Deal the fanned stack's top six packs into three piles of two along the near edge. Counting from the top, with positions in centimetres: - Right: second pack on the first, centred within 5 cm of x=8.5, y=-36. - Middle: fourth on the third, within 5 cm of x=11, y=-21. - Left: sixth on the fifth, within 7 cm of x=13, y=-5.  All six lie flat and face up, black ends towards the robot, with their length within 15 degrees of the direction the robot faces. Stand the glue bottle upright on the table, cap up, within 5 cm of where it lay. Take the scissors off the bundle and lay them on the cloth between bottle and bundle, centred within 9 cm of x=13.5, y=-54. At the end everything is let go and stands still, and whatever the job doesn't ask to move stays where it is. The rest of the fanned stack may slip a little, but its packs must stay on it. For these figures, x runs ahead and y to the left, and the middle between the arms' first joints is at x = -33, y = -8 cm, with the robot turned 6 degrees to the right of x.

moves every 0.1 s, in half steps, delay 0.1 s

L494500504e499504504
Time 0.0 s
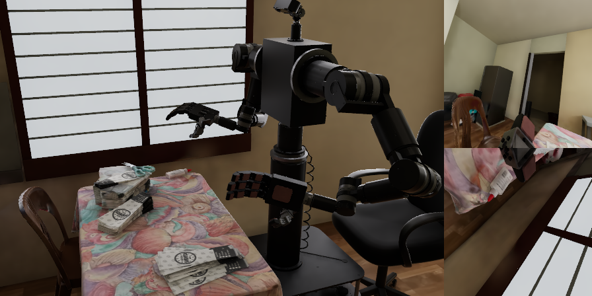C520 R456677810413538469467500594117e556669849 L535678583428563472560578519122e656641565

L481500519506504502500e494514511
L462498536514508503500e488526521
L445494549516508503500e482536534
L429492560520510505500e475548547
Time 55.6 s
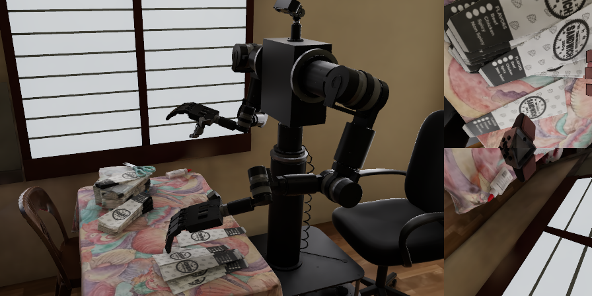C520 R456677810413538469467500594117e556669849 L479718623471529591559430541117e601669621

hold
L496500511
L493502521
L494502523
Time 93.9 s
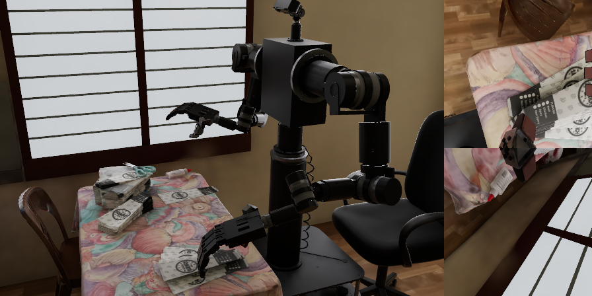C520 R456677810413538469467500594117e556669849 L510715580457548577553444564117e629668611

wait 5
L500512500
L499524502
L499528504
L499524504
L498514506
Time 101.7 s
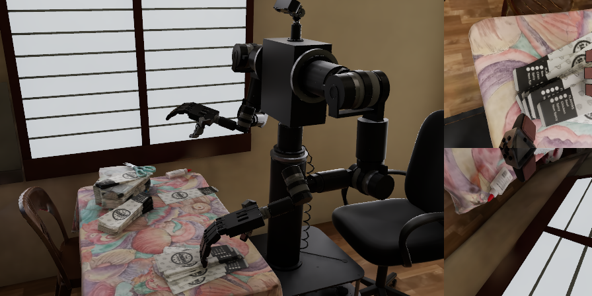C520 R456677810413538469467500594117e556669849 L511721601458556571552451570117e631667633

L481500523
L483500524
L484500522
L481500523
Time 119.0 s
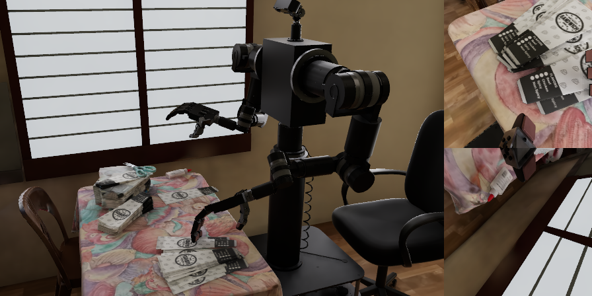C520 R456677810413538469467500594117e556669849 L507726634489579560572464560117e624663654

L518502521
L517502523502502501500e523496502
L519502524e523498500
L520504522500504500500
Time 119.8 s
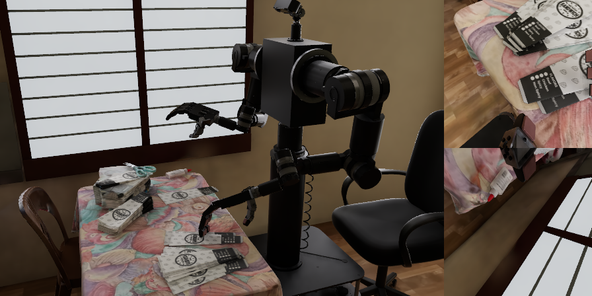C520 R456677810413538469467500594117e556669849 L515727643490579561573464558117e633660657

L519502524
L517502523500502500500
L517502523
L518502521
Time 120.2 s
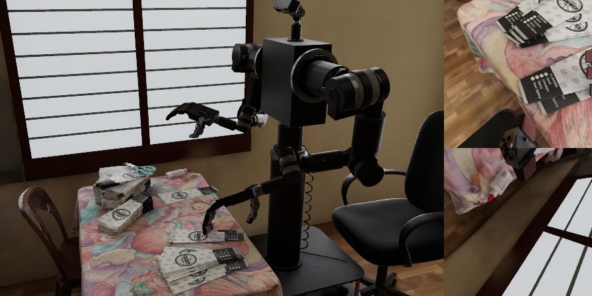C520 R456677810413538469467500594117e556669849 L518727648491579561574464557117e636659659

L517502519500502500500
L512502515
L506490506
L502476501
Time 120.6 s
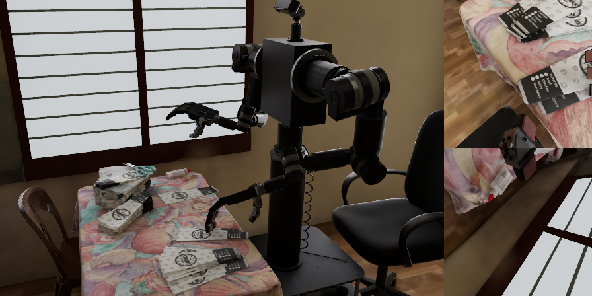C520 R456677810413538469467500594117e556669849 L521727651492579561574464556117e639657661

L500472500
L500480500
L502482501500500500488
L502476501500500500488
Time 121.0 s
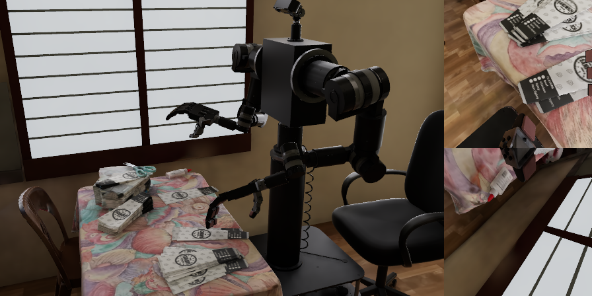C520 R456677810413538469467500594117e556669849 L521722651492579561574464556111e639656663

L500478500500500500513
L500484500500500500512
L500492500
hold
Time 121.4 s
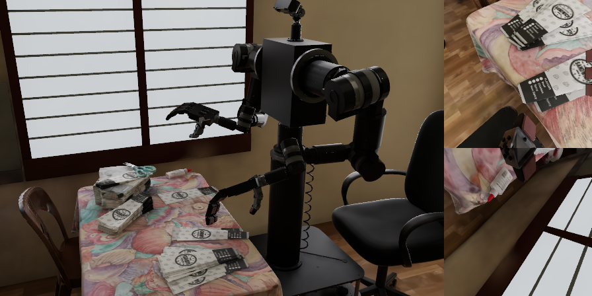C520 R456677810413538469467500594117e556669849 L521718651492579561574464556117e639655665

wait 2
L509502493
L518502485502498501500
L523502483
L523504483
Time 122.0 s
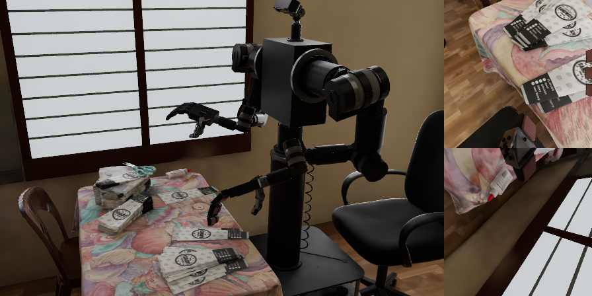C520 R456677810413538469467500594117e556669849 L524718649491578562574464557117e642655663

L523504483500498500500
L518502485502496501500
L518502485
L521502482500498500500
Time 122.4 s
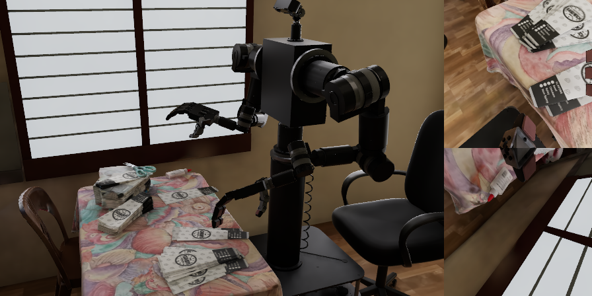C520 R456677810413538469467500594117e556669849 L528718645490578562573463557117e646655660

L524504481
L523504483503498499500
L523502483503496499500
L520502486
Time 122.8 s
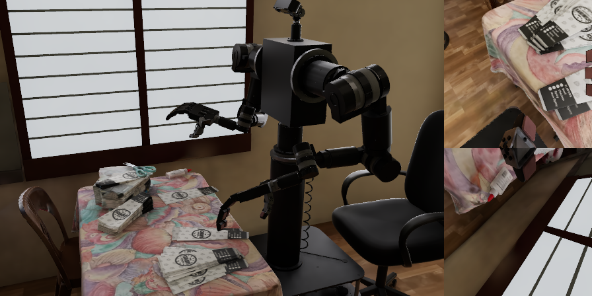C520 R456677810413538469467500594117e556669849 L533719641489577563572462559117e651655657

L520504486
L521504482500498500500
L522502480502496501500
L523502483
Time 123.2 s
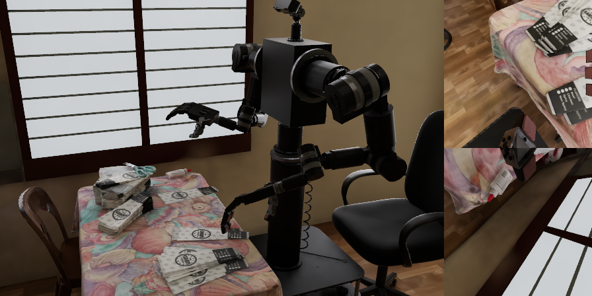C520 R456677810413538469467500594117e556669849 L536719638488577563571462560117e654654654

L523504483500498500500
L520502486
L518502485500498500500
L521504482
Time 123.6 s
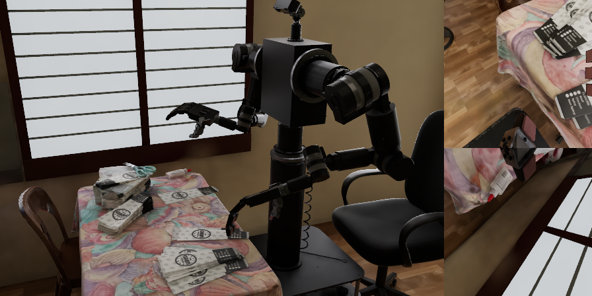C520 R456677810413538469467500594117e556669849 L541720634486576563570462561117e660652650

L523504483502498501500
L523502483502496501500
L523502483
L520502486
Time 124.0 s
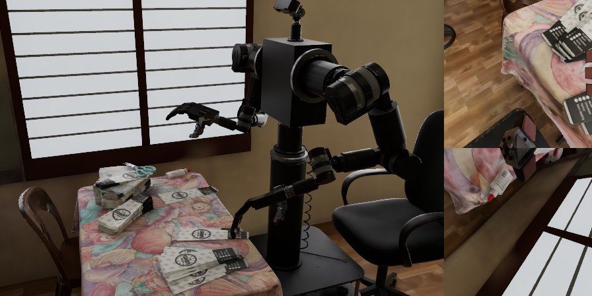C520 R456677810413538469467500594117e556669849 L546720631485575564569462562117e664651646

L515510486500498500500
L515518488
L510524495
L503528499
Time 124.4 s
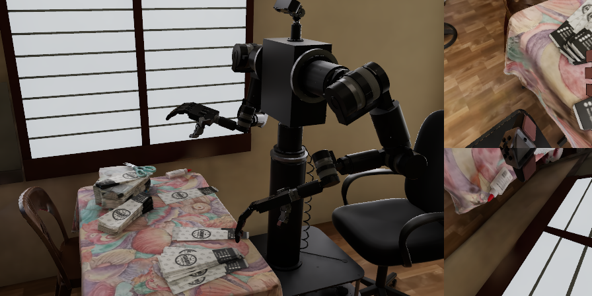C520 R456677810413538469467500594117e556669849 L549724629484575564568462562117e667650643

L500520500
L501510504
L499508510
L498504518
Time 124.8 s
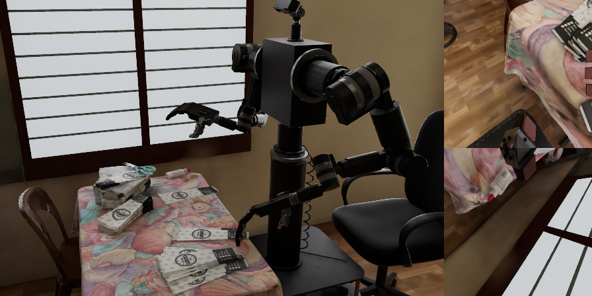C520 R456677810413538469467500594117e556669849 L549727629484576563568462563117e667651642

L499502527
L498502529
L498502529
L498502529
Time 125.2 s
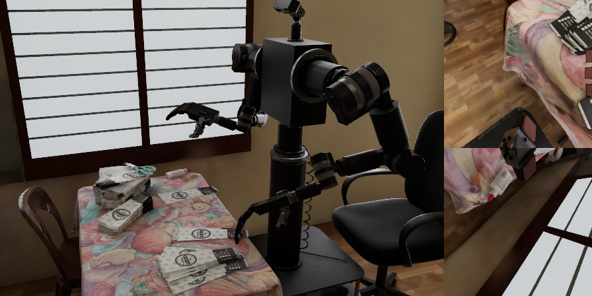C520 R456677810413538469467500594117e556669849 L548727635484576563568462563117e666650646

L500502530
L500500523
L500500523503498499500
L501502528
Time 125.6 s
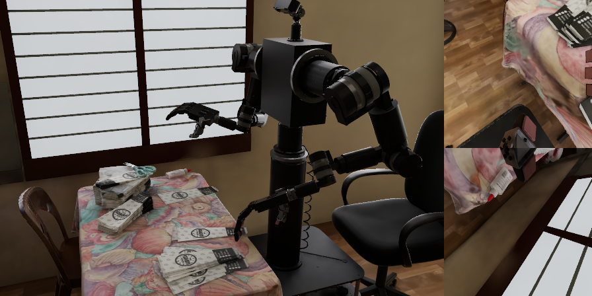C520 R456677810413538469467500594117e556669849 L548727640484575564568461563117e666648651

L501502528502498501500
L501500528502496501500
L501500522
L501500522503498499500
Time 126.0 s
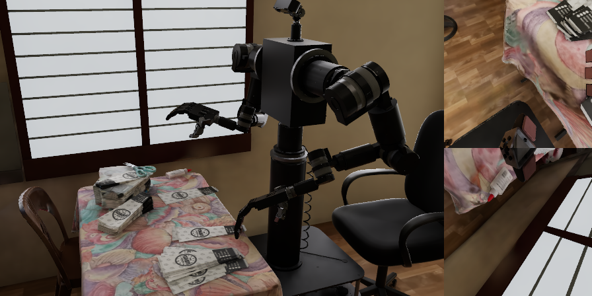C520 R456677810413538469467500594117e556669849 L548727645482575564567461564117e666647655

L499500527
L498502529503498499500
L499502527504496499500
L499500521
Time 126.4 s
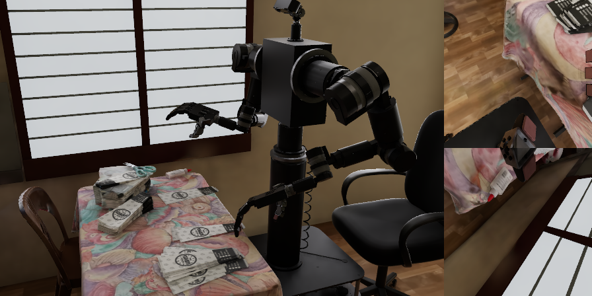C520 R456677810413538469467500594117e556669849 L548728651481573565565459564117e664645660

L497500522
L495500526502498501500
L495500526
L496500524503498499500
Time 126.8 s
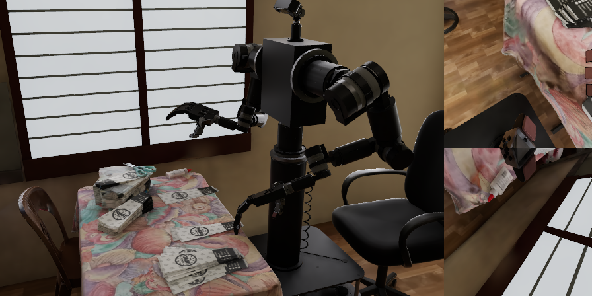C520 R456677810413538469467500594117e556669849 L547728656480573566564459564117e663643664

L497500522
L500502513
L501490503
L503476497
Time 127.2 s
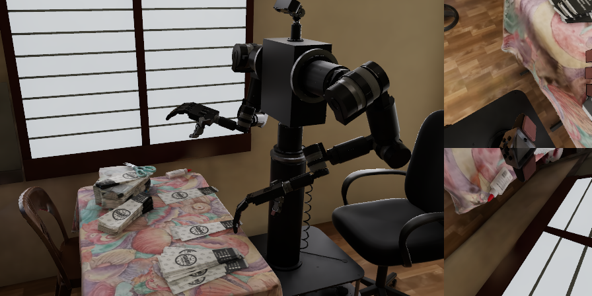C520 R456677810413538469467500594117e556669849 L547727659480572566564458564117e663642667

L502476494
L501476496
L501474498
L502472501
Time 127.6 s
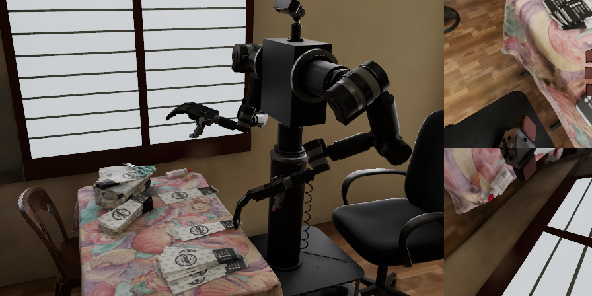C520 R456677810413538469467500594117e556669849 L547722658480572566564458564117e663640669

L500480500
L500492500
hold
hold
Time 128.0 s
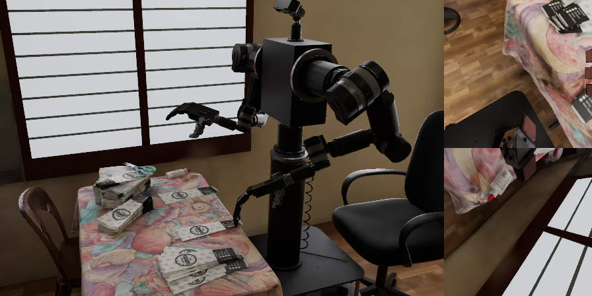C520 R456677810413538469467500594117e556669849 L547719658480572566564458565117e663639671

hold
L494500504e498504499
L478500516503506503500e492518487
L455498531507514509500e483538469
L439494542511522512500e473556450
L429494547510528514500e462570434
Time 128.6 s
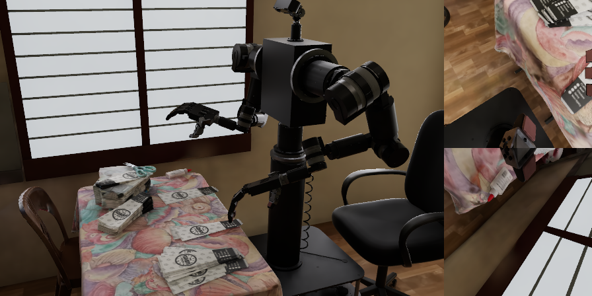C520 R456677810413538469467500594117e556669849 L539718665484567572572458555117e659646664

L424496548508532513500e448578417
L427498545507538511500e433578405
L429502535503542510500e419576392
L435506518500542506500e406568379
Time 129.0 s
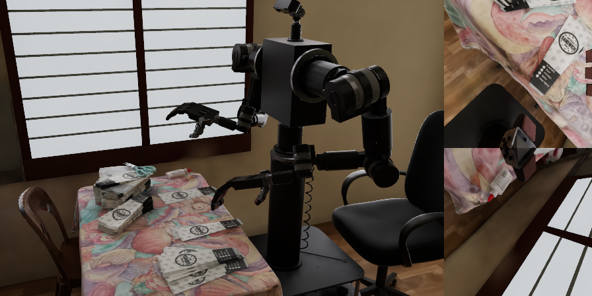C520 R456677810413538469467500594117e556669849 L524718675500562579587461530117e645661645

L441512494497542503500e395556370
L445516468492538497500e391538369
L448518442489536494500e384522365
L449516415486532493500e388504366
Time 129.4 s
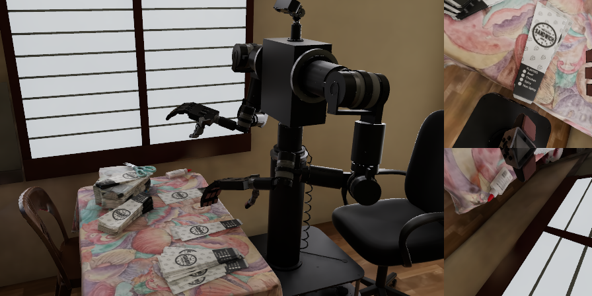C520 R456677810413538469467500594117e556669849 L513722671525564573592460504117e623669618

L451510396484524490500e394486372
L451500384482518490500e404472380
L455492379484514490500e413464392
L460482384486510491500e428458408
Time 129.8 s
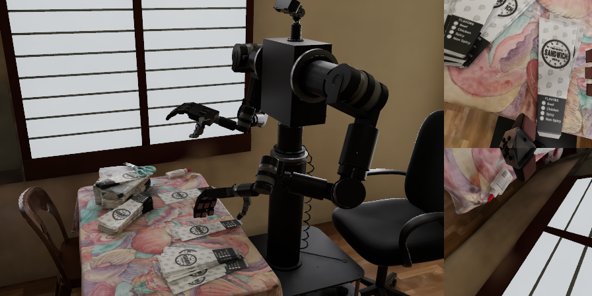C520 R456677810413538469467500594117e556669849 L504723648540569561588452495117e603666593

L466478391489506490500e441458420
L473476408490502492500e456462438
L481480432493500495500e471470456
L488488462e483482475
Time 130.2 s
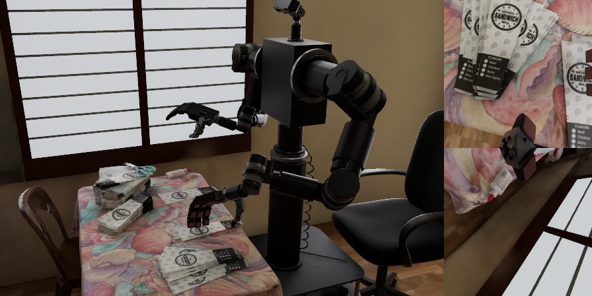C520 R456677810413538469467500594117e556669849 L499719631546570555585447496117e593659580

L494494485e493492491
hold
hold
hold
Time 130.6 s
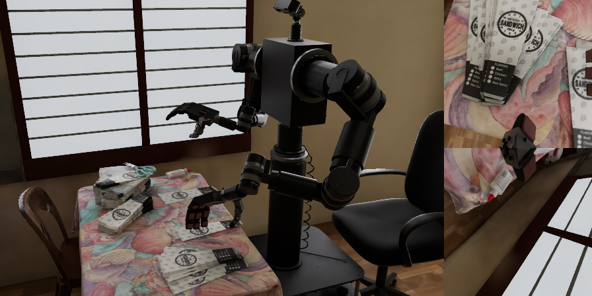C520 R456677810413538469467500594117e556669849 L498718627546570554584447497117e591657577

hold
L494508506498508499473
L486516510498516499473
L483518513501516498500
L490518509501508498500
L497516503
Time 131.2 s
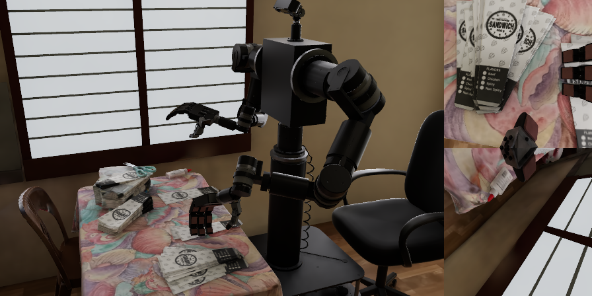C520 R456677810413538469467500594117e556669849 L496721629552570549583446489091e586656578

L499514504
L499512508
L496506518
L493504525
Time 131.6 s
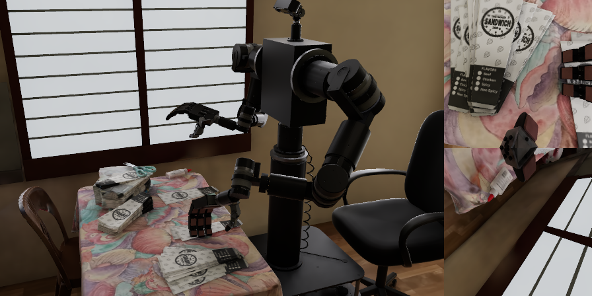C520 R456677810413538469467500594117e556669849 L495723630552570549583446489090e584656580

L492502529
L494502523
L494502523
L495500526502498501500
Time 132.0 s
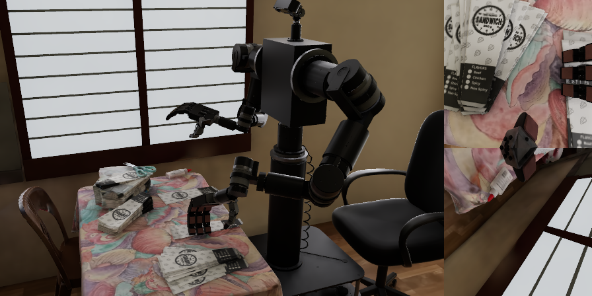C520 R456677810413538469467500594117e556669849 L493724636552570549583446489090e582657583

L495500528
L495502528
L495502528
L495502528500498500500
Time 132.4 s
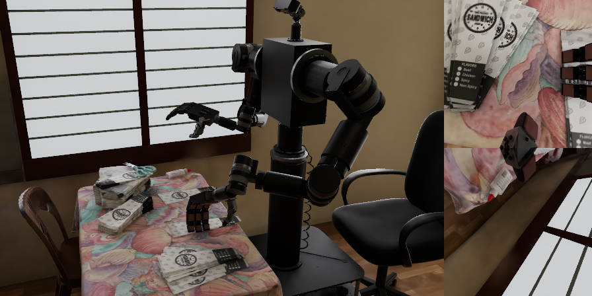C520 R456677810413538469467500594117e556669849 L492724642551570550584446489090e581658586

L497500522
L497500522
L495502528
L494502530502498501500
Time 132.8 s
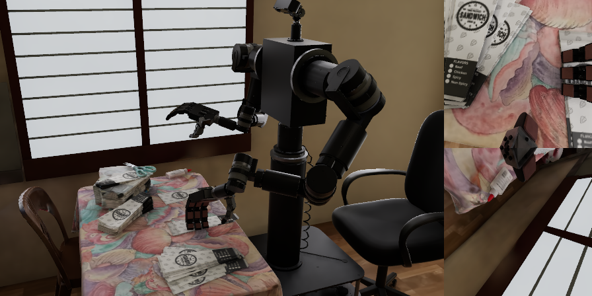C520 R456677810413538469467500594117e556669849 L491724646551570551584446490090e580659589

L495502528
L495502526
L495500528
L496500524
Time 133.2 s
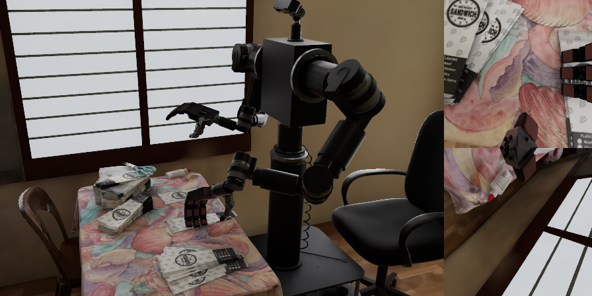C520 R456677810413538469467500594117e556669849 L490724652550569552584446491090e579660593

L494500523500498500500
L493502525
L495502528
L495500528500498500500
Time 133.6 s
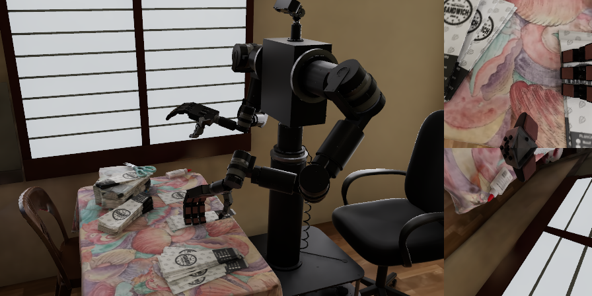C520 R456677810413538469467500594117e556669849 L488724657549569552584447491090e578660596

L495500528
L495502528
L495502521502498501500
L495500521
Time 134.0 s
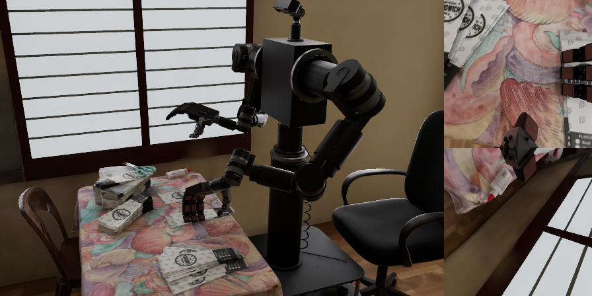C520 R456677810413538469467500594117e556669849 L487725663549569553584447492090e576661600

L495502526
L494502530
L493500527
L493500527500498500500
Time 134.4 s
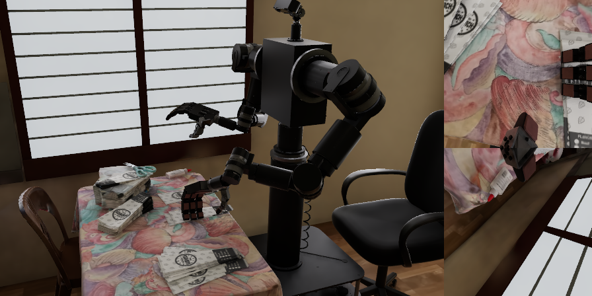C520 R456677810413538469467500594117e556669849 L486725669548569554584447493090e575661604

L493500527
L495500521
L495500521501498503500
L493502525
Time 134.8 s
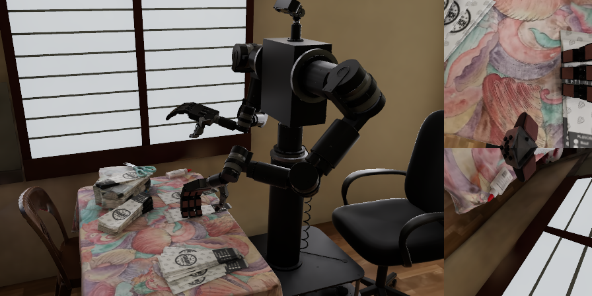C520 R456677810413538469467500594117e556669849 L484725674547569555585448494090e573661608

L495502528
L493500527
L492500529500498500500
L492500529
